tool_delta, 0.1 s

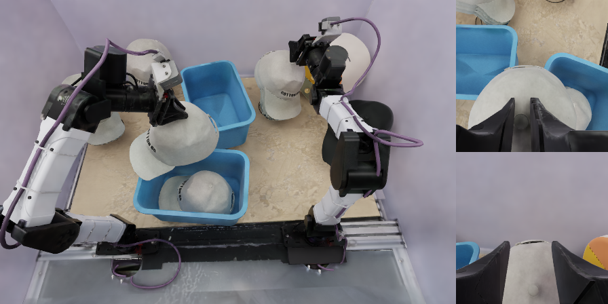R 222 536 715, -24 -15 96, 96 13 26, 46. L -117 496 403, 83 45 33, 33 8 -94, 16. Camera 893, -1 87 50, 100 1 0

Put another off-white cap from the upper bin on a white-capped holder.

R500500500500500500499 L504469487508510495484
